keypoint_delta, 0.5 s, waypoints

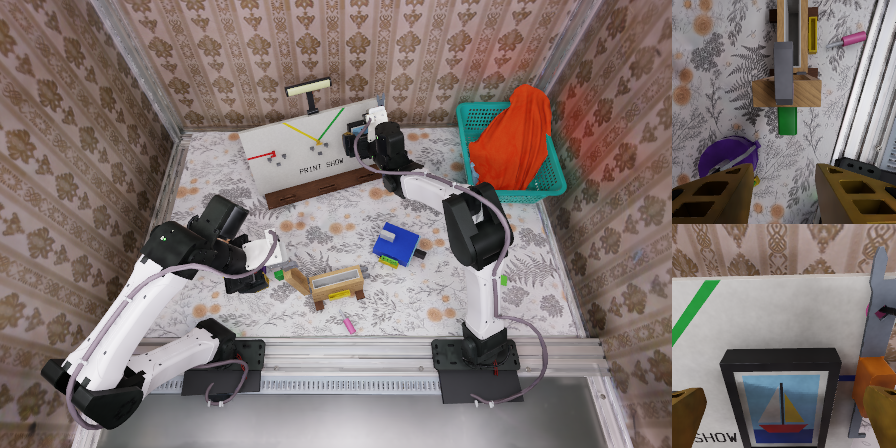R 62 763 725, -30 29 91, 95 1 31, 91. L -174 722 297, 37 91 17, 27 7 -96, 34. Camera 949, -2 87 49, 100 3 0

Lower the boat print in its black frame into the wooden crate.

R492507517495501499504499502 L500500500501500496499499505
